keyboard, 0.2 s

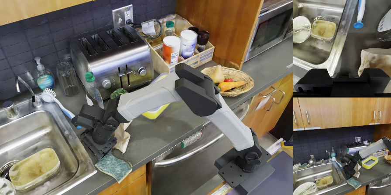R -158 782 485, -40 90 14, 59 14 79, 34. Camera 799, 0 71 71, 100 0 0

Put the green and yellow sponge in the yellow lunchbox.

> z2
